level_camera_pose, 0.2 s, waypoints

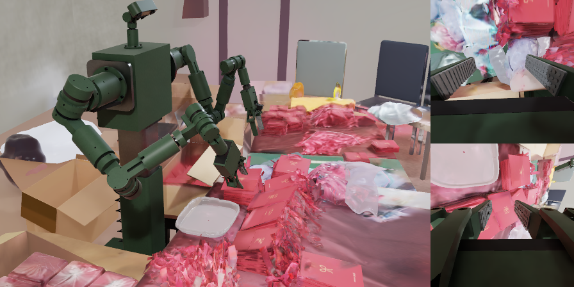R 92 706 1570, 32 72 62, 31 -70 64, 44. L 204 738 2167, 27 96 -11, -35 -1 -94, 85. Camera 918, 0 34 94, 100 0 0
R523677642532572562531430564044 L551684792527596489465499406085

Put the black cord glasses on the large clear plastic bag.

R517665617544572554541431560046
